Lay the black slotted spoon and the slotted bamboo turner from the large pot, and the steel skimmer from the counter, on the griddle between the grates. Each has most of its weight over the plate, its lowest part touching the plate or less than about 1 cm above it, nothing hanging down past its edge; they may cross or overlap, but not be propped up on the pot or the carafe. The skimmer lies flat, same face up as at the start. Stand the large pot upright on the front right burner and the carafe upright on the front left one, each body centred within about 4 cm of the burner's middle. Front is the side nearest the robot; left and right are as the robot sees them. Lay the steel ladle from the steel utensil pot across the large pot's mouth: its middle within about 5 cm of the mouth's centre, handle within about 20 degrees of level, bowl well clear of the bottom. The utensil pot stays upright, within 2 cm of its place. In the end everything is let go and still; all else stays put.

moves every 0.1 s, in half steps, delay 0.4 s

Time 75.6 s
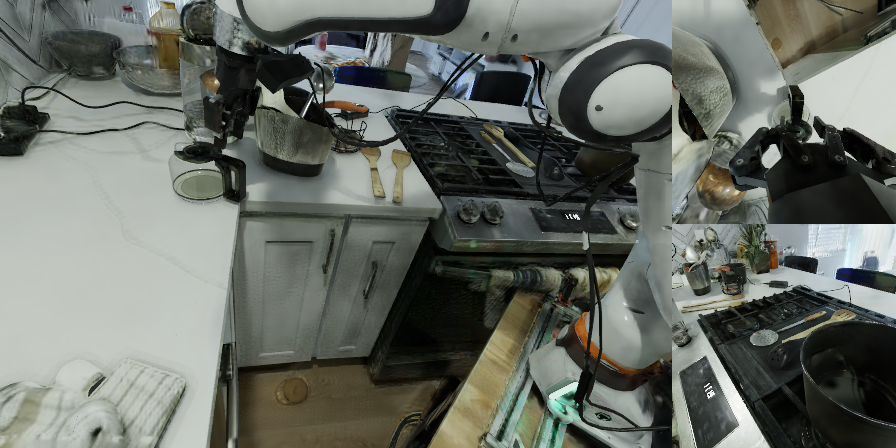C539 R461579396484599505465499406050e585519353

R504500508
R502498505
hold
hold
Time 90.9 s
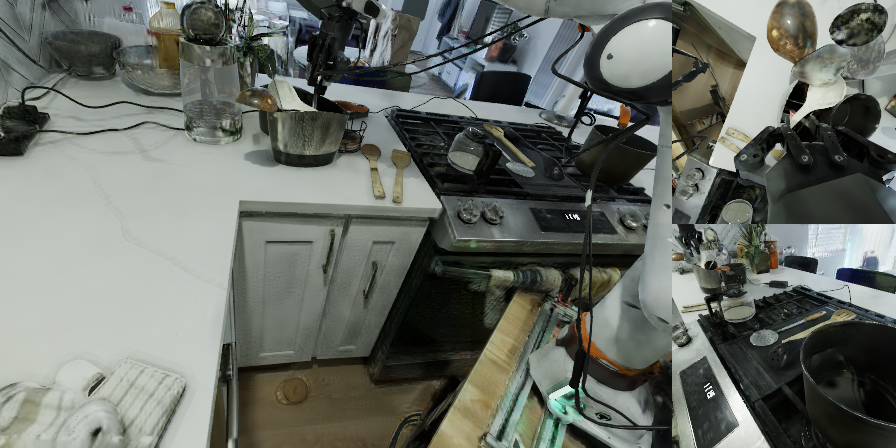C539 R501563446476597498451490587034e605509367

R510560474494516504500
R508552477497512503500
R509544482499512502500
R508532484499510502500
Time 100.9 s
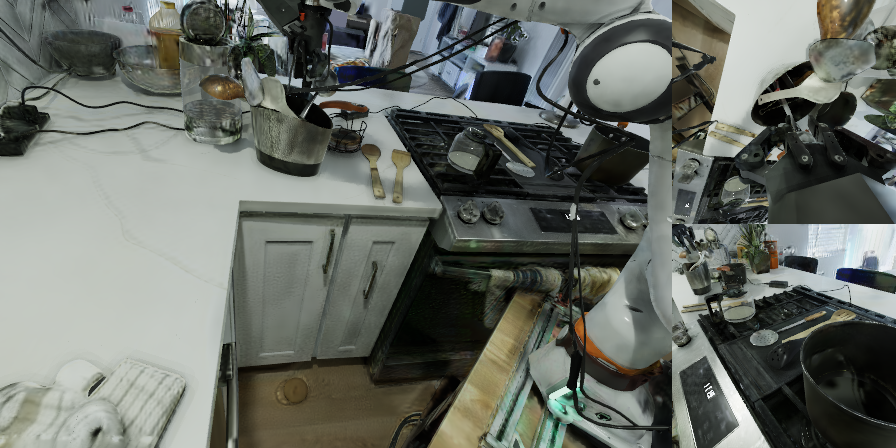C539 R492559445498595532437474574032e594513360

R510496491502464477500
R509498486500470483500
R506502483498476487500
R505504481498482489500
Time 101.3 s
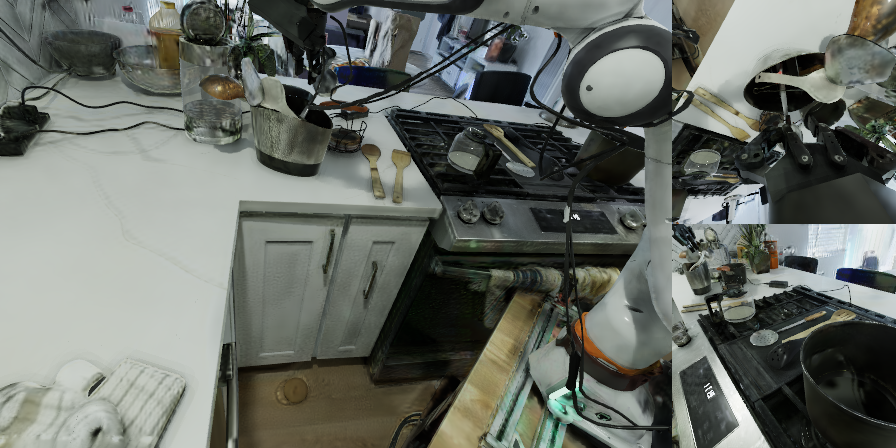C539 R494557449503592540418479553032e593514360

R505504481496486492500
R504506478494488494500
R504506478493490495500
R504506478493492495500
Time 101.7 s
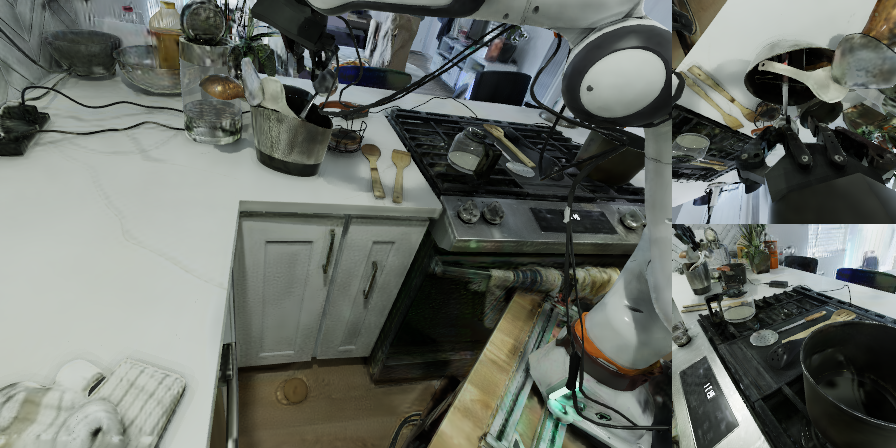C539 R494556450504590543412483544032e593514359

R504506478493492495500
R504506478495494496500
R506506479494496498500
R508504484
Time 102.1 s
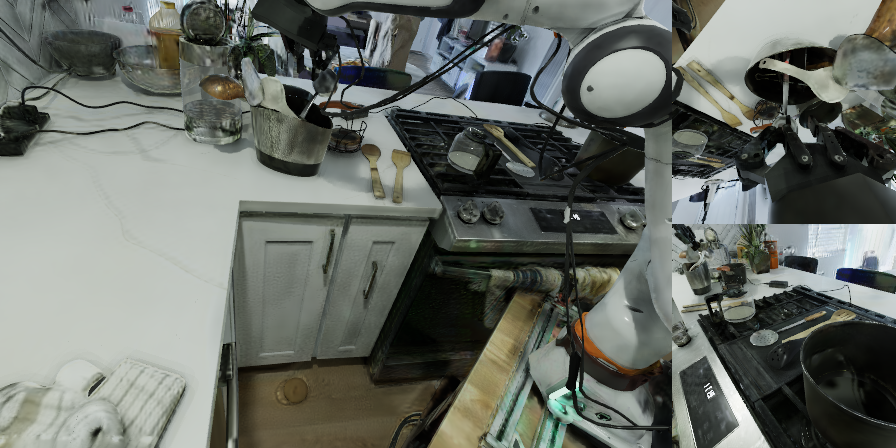C539 R494556450505590543411484542032e593514359

R510500489
R512496491
R508496495
R506498496
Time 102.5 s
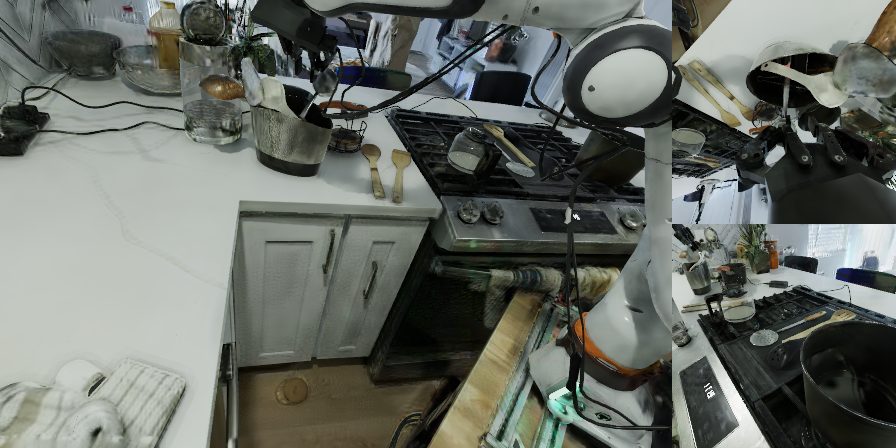C539 R494557449505590542409486540032e593514359

hold
hold
hold
R497502503
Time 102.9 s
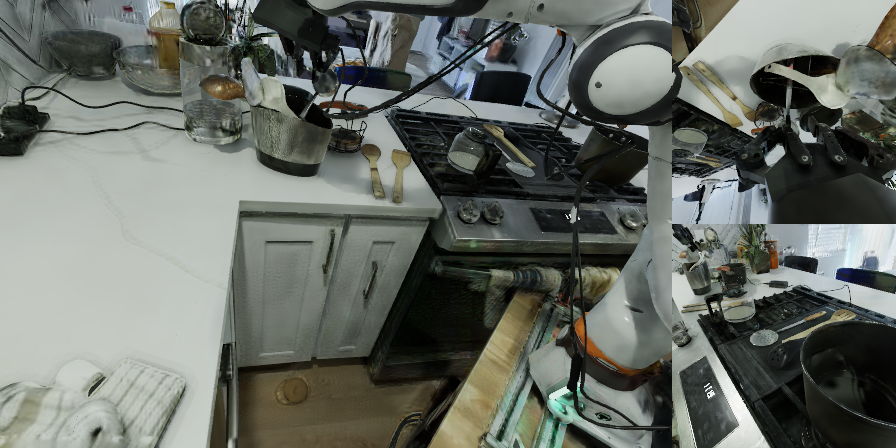C539 R495557448505591541409486540032e594513359

R495500502
R495500502
R495500502
R495500502
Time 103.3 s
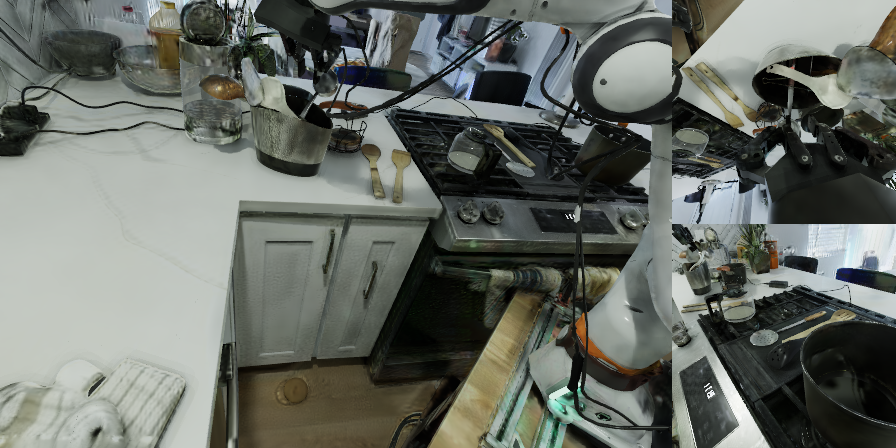C539 R495557447505591541409487540032e594513359

R497500503
R497500503
R497500503
R497500503
R497500503
R497522503497508501500
R499546502495516502500
R501566504495520502500
R502580507495518502500
R501580509497512501500
R499574508501508503500
R499560508501506503500
R502546505
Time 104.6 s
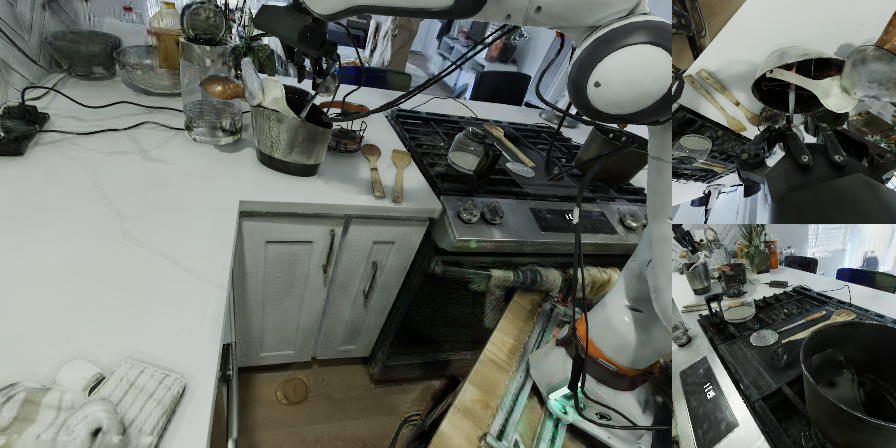C539 R496564447507592538412487546032e593513359

R502532505
R502524505
R501514504
R501508503
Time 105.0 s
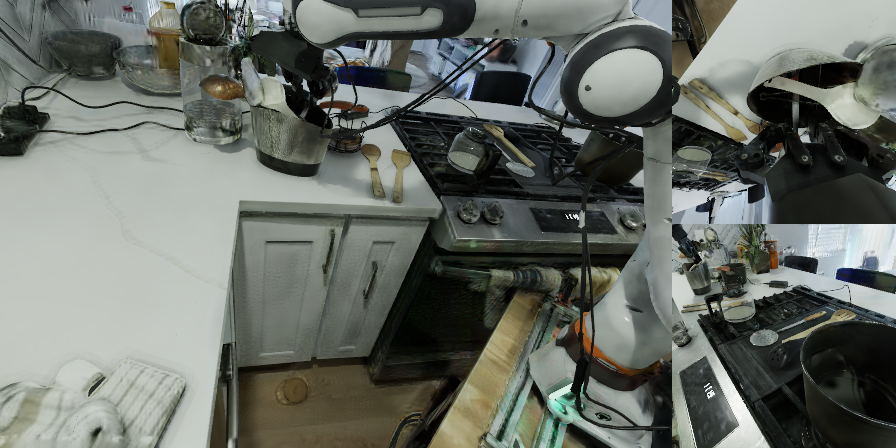C539 R495573448507593537413488548032e593514360

R501506503
R501504503
R501504503
R501504503
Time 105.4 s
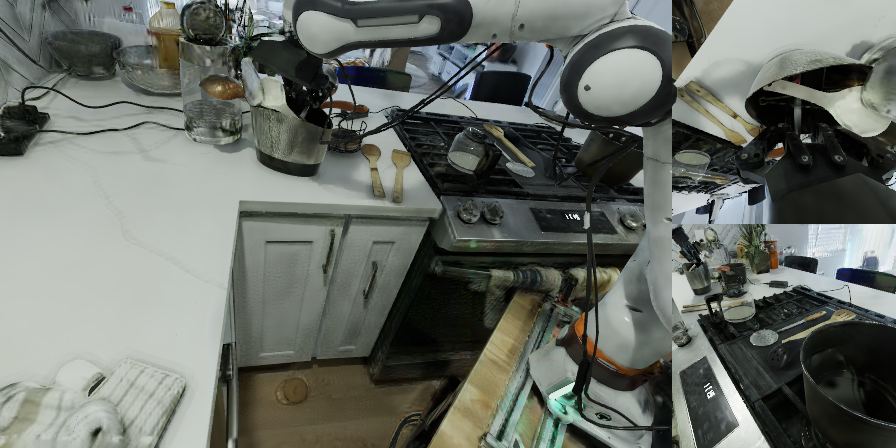C539 R495576448507593537413487548032e593514360

R503502503
R503502503
hold
hold
R501496498
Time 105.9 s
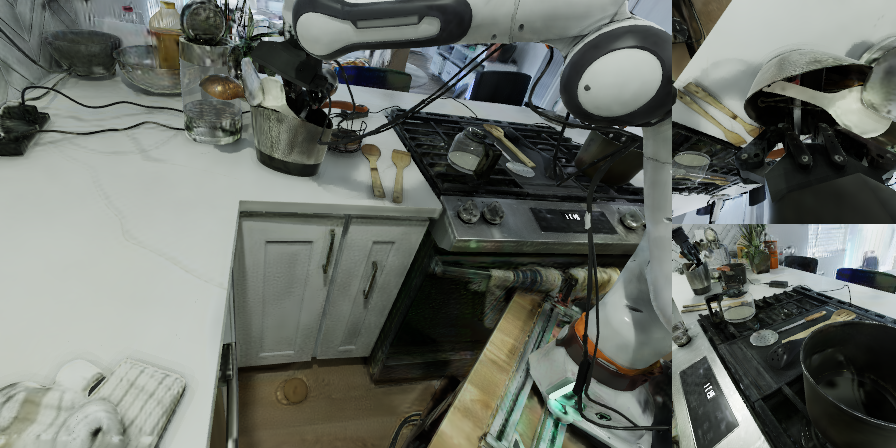C539 R495576449507593537414487549032e593514360

R501496498
R501496498
R503496499
R503496499
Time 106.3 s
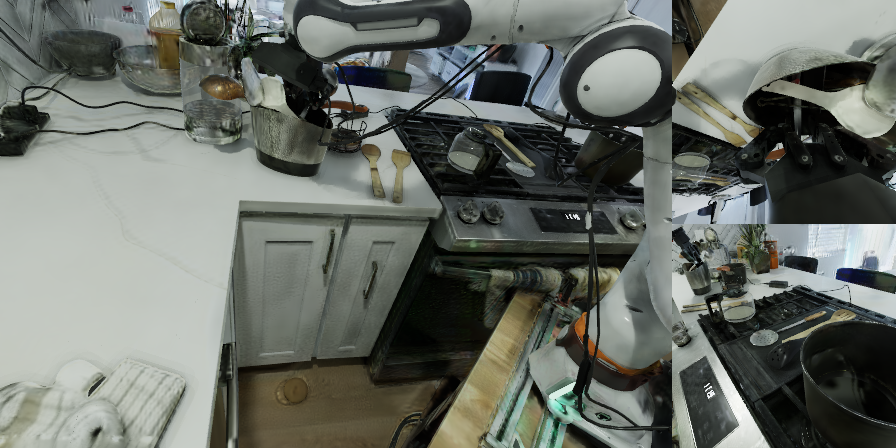C539 R495577449507593537414486549032e593514360

R504498501
hold
hold
hold
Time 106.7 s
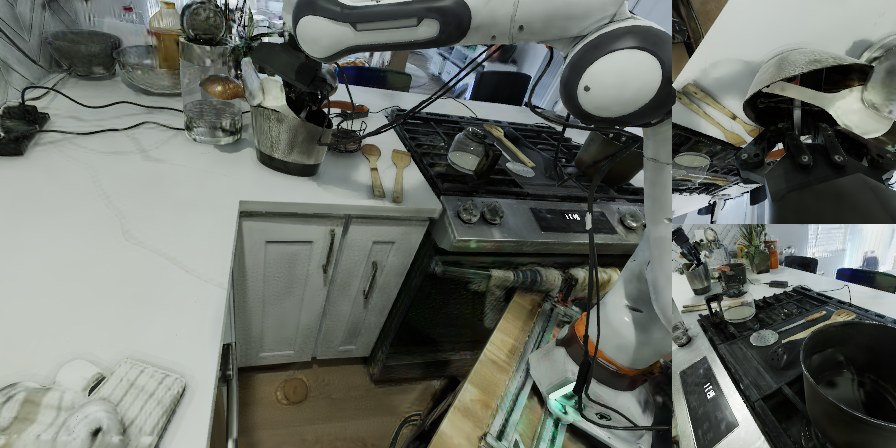C539 R495576449507593537414486549032e593514360

hold
hold
hold
R500500500500500500468
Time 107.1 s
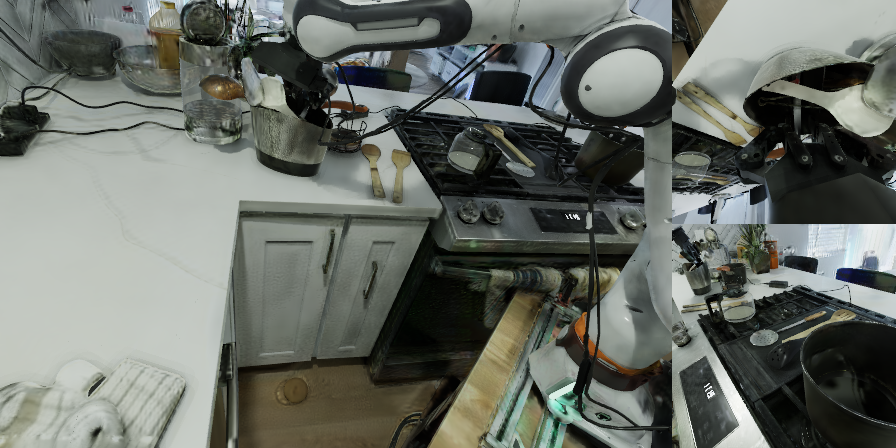C539 R496576449507592538414486549032e593514360

R500500500500500500468
R500500500500500500470
R500500500500500500478
R500500500500500500487
R500500500500500500487
R500500500500500500487
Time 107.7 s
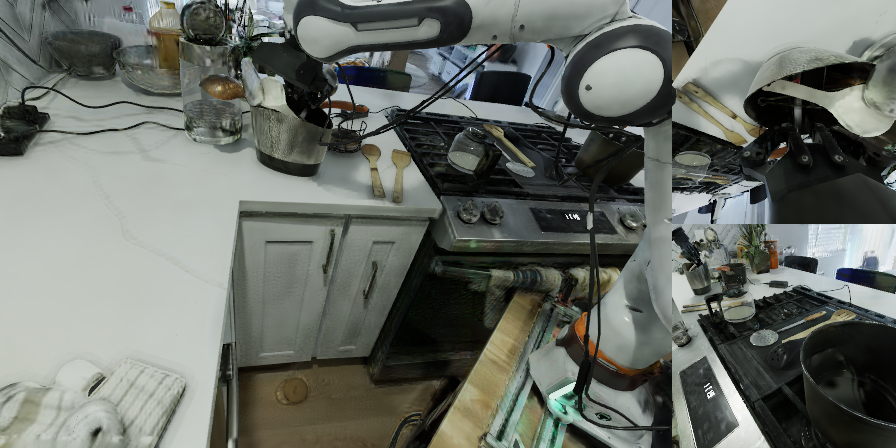C539 R496576449507592538414486549013e593514360

hold
hold
R500500500
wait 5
R504488506
R508478514
R511466521
R516458527
R520448533500498500490
R521440535501496503490
R524432539501494503490
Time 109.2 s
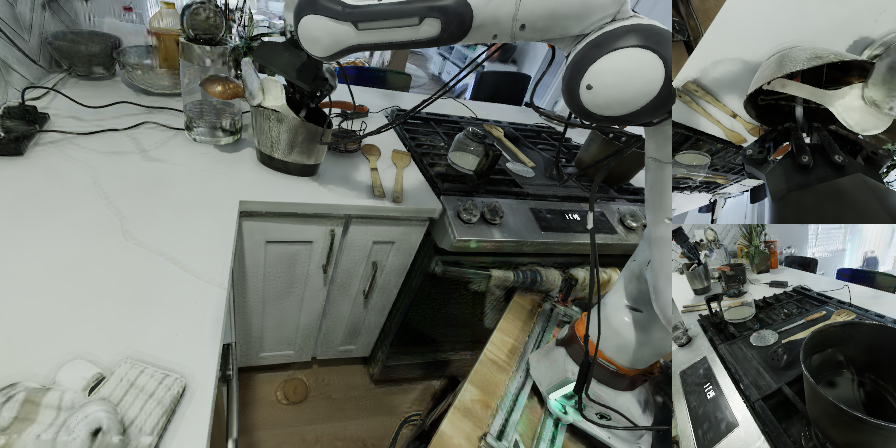C539 R496575450507592538414486550013e594514360

R526426539502492505490
R524418539504492508490
R521414535503490510490
R521406531504490512490
